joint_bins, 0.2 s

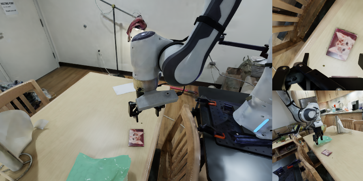R joints 2 17 14 -139 -6 150 77, 449 139 159, -8 0 -100, 84 54 -7, 88. Camera 384 535 596, 23 -78 -59, -96 -28 0

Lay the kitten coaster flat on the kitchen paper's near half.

140 150 114 139 126 147 154 255
